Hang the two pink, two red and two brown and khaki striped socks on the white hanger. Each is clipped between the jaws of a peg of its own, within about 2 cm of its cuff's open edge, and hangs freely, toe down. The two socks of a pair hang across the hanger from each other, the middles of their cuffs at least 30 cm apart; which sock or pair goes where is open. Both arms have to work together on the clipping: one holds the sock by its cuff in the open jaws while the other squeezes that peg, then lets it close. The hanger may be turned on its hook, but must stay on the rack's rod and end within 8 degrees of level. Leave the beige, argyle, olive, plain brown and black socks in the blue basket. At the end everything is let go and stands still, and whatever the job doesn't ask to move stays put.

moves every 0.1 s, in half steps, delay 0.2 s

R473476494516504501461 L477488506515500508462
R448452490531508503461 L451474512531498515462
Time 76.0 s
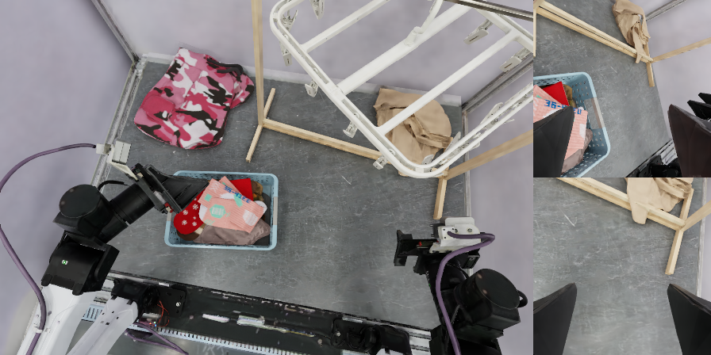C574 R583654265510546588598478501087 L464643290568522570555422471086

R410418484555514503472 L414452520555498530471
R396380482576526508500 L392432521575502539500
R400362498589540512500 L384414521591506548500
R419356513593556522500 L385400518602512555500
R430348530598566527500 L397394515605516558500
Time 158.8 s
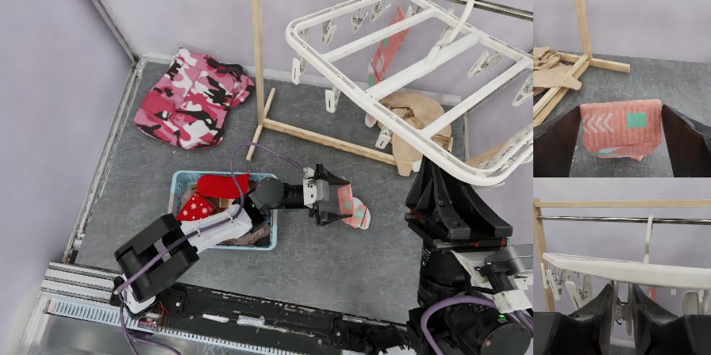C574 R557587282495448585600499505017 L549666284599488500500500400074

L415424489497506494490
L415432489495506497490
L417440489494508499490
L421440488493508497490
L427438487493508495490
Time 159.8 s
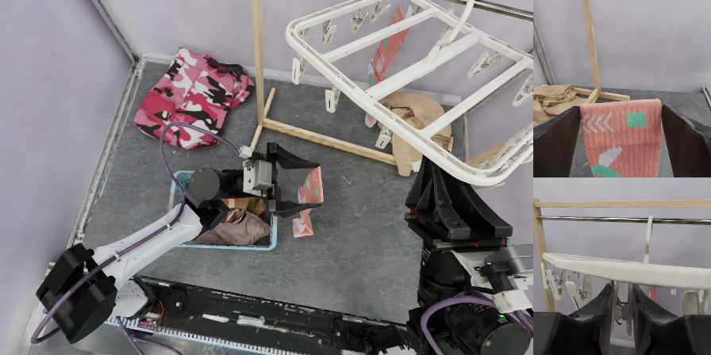C574 R557587282495448585600499505017 L526634284596473498499502400074

L481440495499502484490
L481460497500500490490
L484472499499500492490
L484472501501498494490
L484474501501498494490
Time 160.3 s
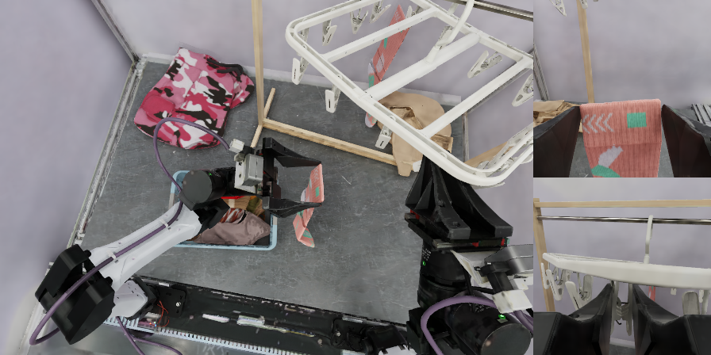C574 R557587282495448585600499505017 L525627283594466496496499400074

L486476500
L490482500
L496492501
hold
L501508504
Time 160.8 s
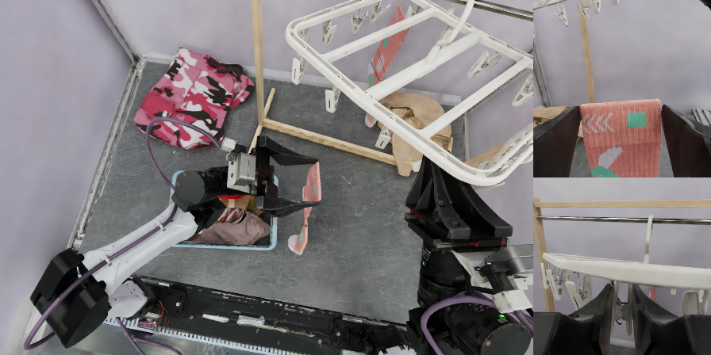C574 R557587282495448585600499505017 L523623283593463496496501400074

L501508504
L503508504
L502508502
L502508502
L502508502
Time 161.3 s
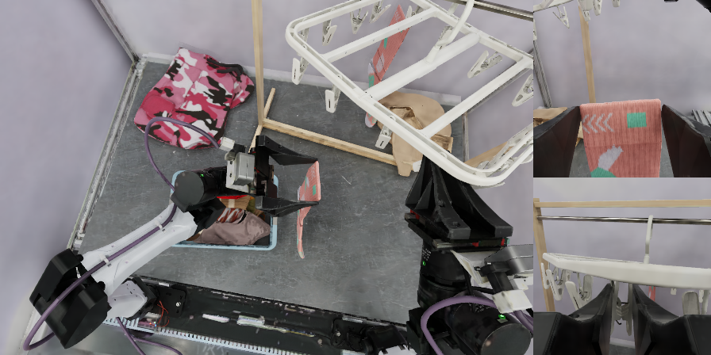C574 R557587282495448585600499505017 L522623283593463497497501400074

L502508502
L502506502
L502508502
L502506502
L502506502
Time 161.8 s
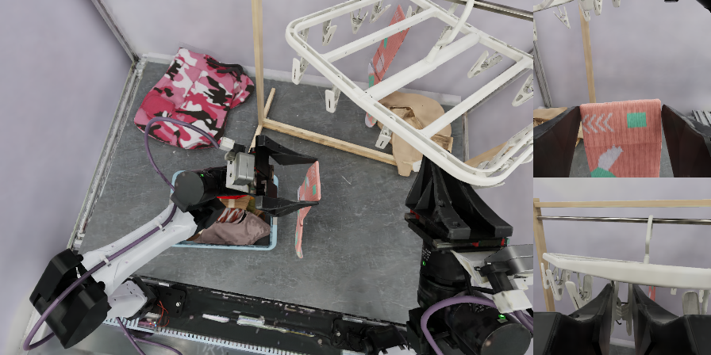C574 R557587282495448585600499505017 L522623283593463497497501400074

L502506502
L502506502
L502506502
L502506502
L502506502
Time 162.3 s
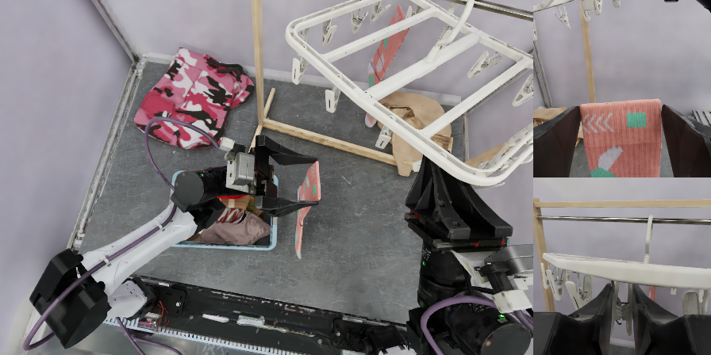C574 R557587282495448585600499505017 L522623283593463497497501400074

L502506502
L527492502501498492490
L551476502505494483490
L586452504509490470490
L607426497516488459490
L607412495517486457490
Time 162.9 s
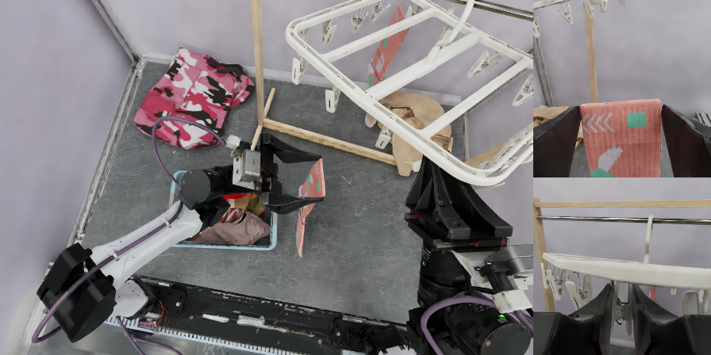C574 R557587282495448585600499505017 L527625285592462499498499400074

L595410501516484461490
L582414503512486472490
L574416504511490480490
L555428501506492489490
L542444499503496495490
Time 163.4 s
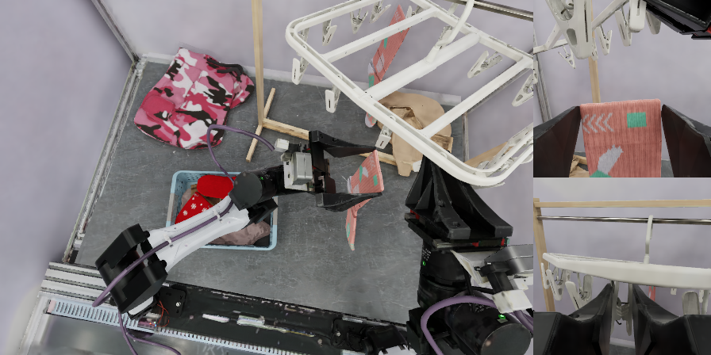C574 R557587282495448585600499505017 L548614285583445500503505400074

L526472498
L517486495
L511498492
L511500490
L508496489
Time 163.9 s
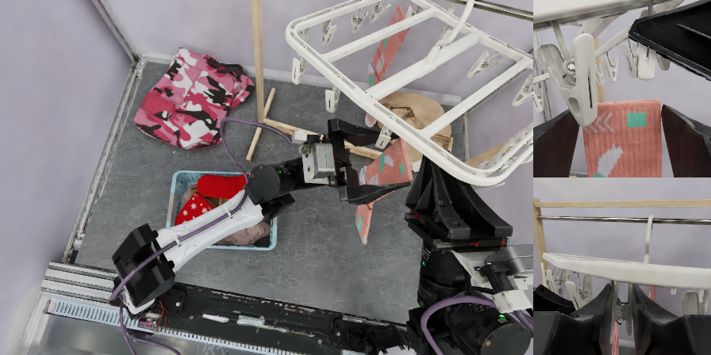C574 R557587282495448585600499505017 L554605287581442501506507400074

L506494489
L506492487
L503492491
L501494496
hold
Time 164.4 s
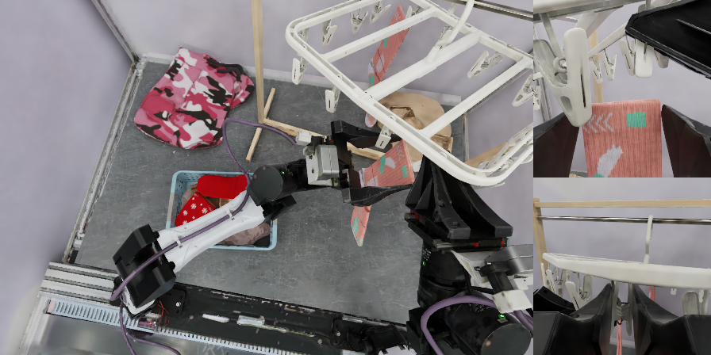C574 R557587282495448585600499505017 L555605286582442501506507400074

hold
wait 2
L499488504
L497476507
L497476505
L497486505
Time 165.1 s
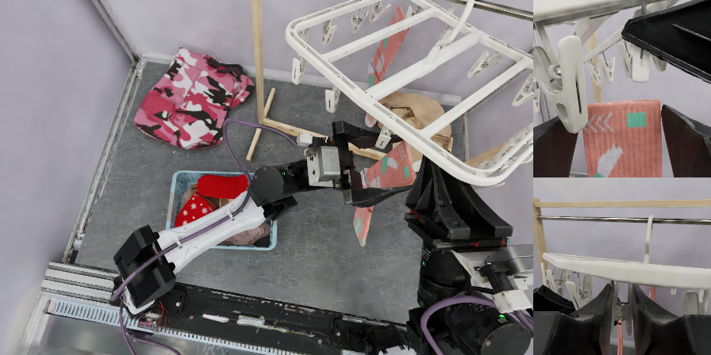C574 R557587282495448585600499505017 L555604286581442501506507400074

L497494505
L495492505
L494486503
L494480503
L492478503
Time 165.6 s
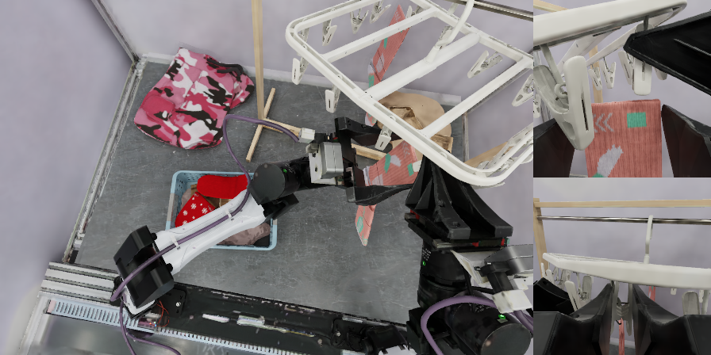C574 R557587282495448585600499505017 L555602286582442501506507400074

L492476501
L494478503
L496478503
L494480501
L494488503
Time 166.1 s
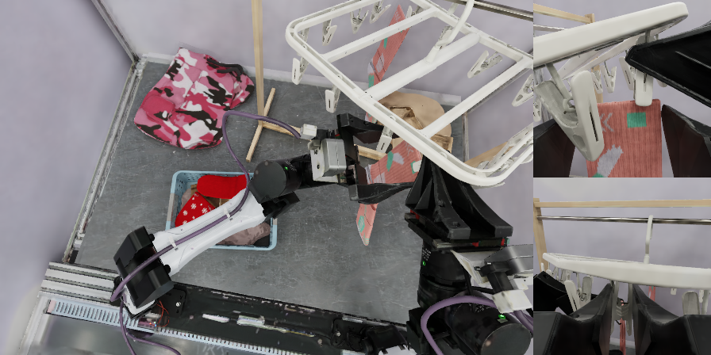C574 R557587282495448585600499505017 L556599286582442501506507400074

L496496503
L496496503
L494494501
L494494501
L494494501
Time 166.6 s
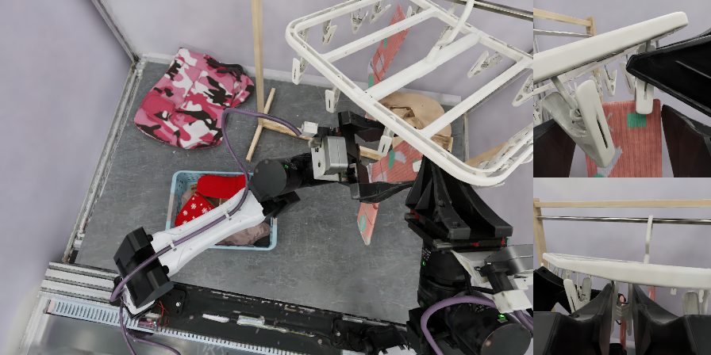C574 R557587282495448585600499505017 L556598286582442501506507400073

L494494501
L494494501
L496494499
L497494496
L497494496
L497494496
L495492497
L493490497
L493490497
L493490497
R500500500500500500530 L493490497
R500500500500500500530 L493490497
R500500500500500500525 L493490497
L493490497
L493490497
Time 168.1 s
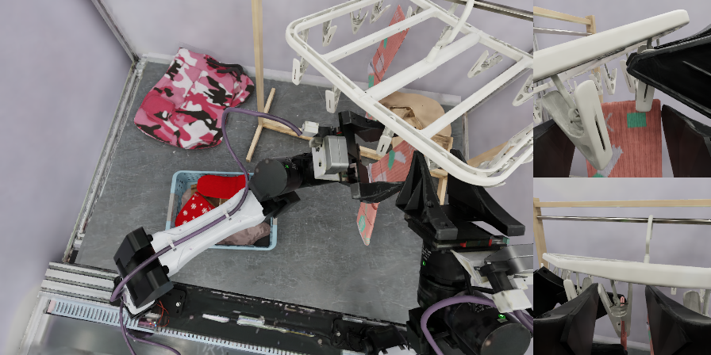C574 R557587282495448585600499505045 L556598286582443501506507400073

L493492497
L495494497
hold
hold
R502506475
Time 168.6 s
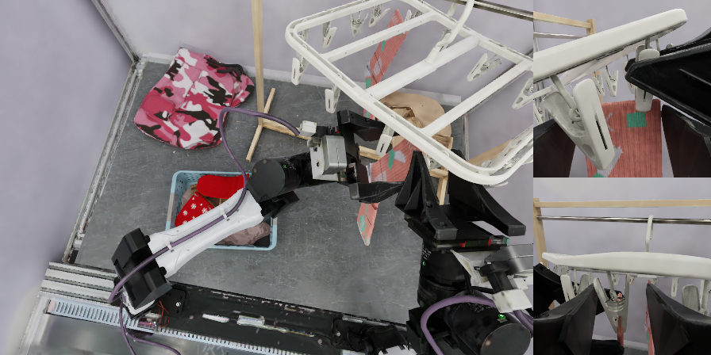C574 R557587282495448585600499505046 L555597286582442501506507400073

R504512449
R505536420498500500500
R505558406494500499500
R505580406488502498500 L503520504
R508596414483504497500 L503538508
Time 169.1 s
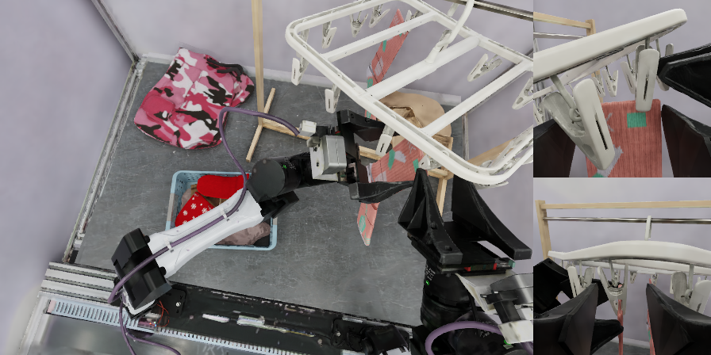C574 R557588274494447584600500507046 L555597286582442501506507400073

R508594434481506497500 L504556512
R508590452481508495500 L509572517
R511564480483510495500 L511578518
R512544498487510494500 L515584520
R511530508489510494500 L522596521
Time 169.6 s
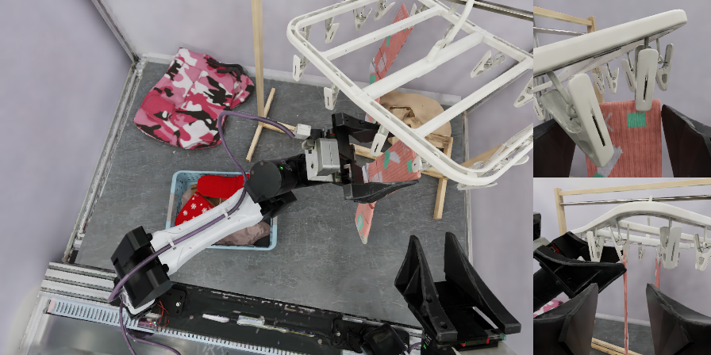C574 R557599255492448585599502510046 L554600286581441500506508400073

R506524509491508495500 L528606524495500507490
R505520507495506495500 L528596522495500509514
R503516506495504497500 L525578518495500509513
R501514506 L521562515495500509511
R500506502 L521558515495500509500
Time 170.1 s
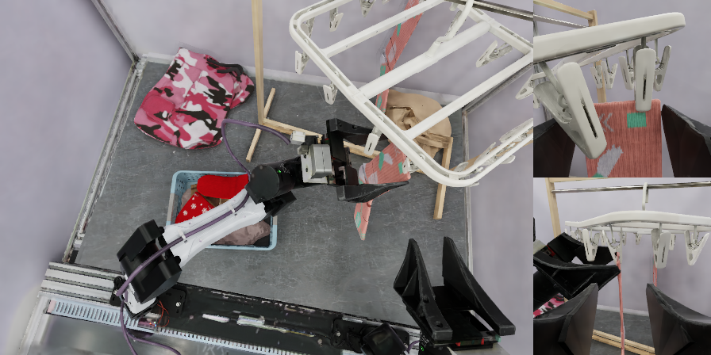C574 R558602255495452588600501506046 L554606288579439499506509401079

L521560515493500509500
L523560517493500509500
L521558517493500509500
L518546513493500509500
L509524507497500505500
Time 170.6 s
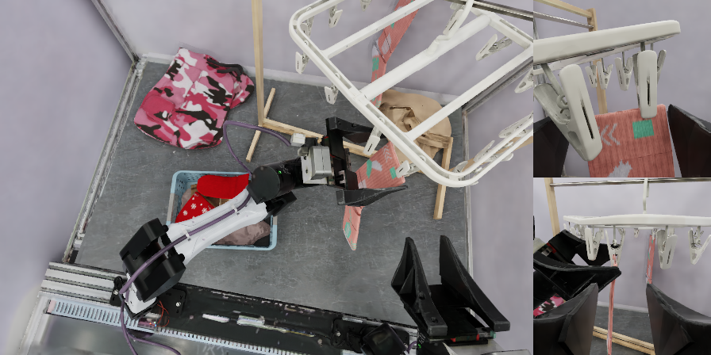C574 R558603255495454588600500506046 L554609288580440499506509401085

L478508502
L455506497500500500500
L422508496497502507500
L395480491499504508500
L371444480501506508500
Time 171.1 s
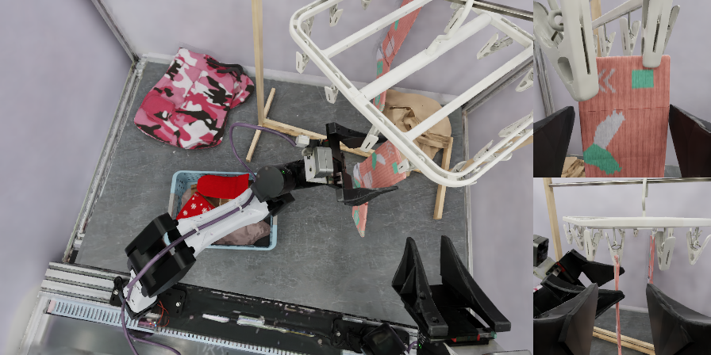C574 R559603255495454588600500505046 L555623291585447503506504400085

L364430473502508510500
L388446469500510512500
L417472473496512515500
L458494478496510513500
L485506484496508511500
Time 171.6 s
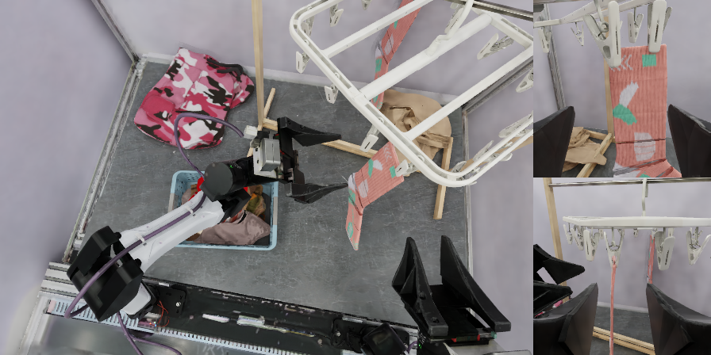C574 R559603255495454588600500505046 L532619292589454504505502400085

L498500486497506507500
L498490486
L496484486
L494482489
L494480489
